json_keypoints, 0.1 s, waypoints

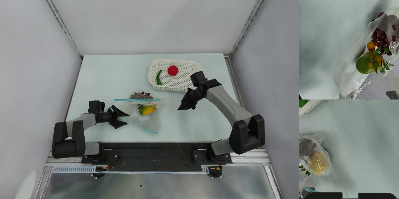R 226 -132 147, 14 43 -89, -49 -75 -44, 0. L 201 166 64, 32 -76 -56, 58 -30 75, 54. Camera -177 1 955, 50 3 -87, 0 -100 -3
{"right": {"points": [209.5, -183.3, 254.1, 231.3, -124.4, 151.4, 221.6, -139.5, 142.6]}, "left": {"points": [161.9, 258.1, 131.5, 222.2, 155.2, 92.3, 179.0, 177.6, 36.6]}}

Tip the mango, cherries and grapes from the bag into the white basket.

{"right": {"points": [209.0, -183.2, 254.0, 231.8, -124.2, 151.5, 222.2, -139.3, 142.6]}, "left": {"points": [154.2, 260.6, 120.1, 217.0, 157.8, 84.8, 173.8, 177.8, 27.7]}}
